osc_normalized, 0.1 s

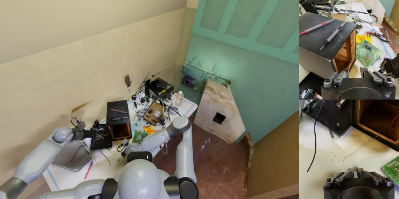R 350 155 50, 35 34 -87, 69 -72 0, 10. L 399 269 269, 41 -58 -71, -82 -58 0, 28. Camera -116 -17 1161, 69 -4 -72, -4 -100 2

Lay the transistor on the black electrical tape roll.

[0.045, -0.122, 0.088, 0.005, 0.003, 0.047, 1.00, 0.000, 0.000, 0.000, 0.000, 0.000, 0.000, 0.37]
